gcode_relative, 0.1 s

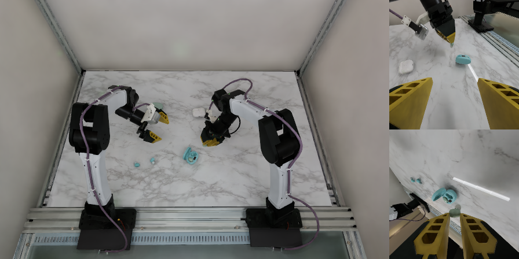R 283 -61 73, -32 49 -81, 8 -84 -54, 19. L 322 113 109, -28 -85 -44, -95 31 0, 76. Camera -164 1 956, 50 -1 -86, -1 -100 1

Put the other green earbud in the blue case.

T1 G91 G1 X-1.8 Y3.4 Z0.3 A-0.4 B0.9 C-0.7 S15.4
T2 G91 G1 X0.0 Y0.0 Z0.0 A0.0 B0.0 C0.0 S76.8
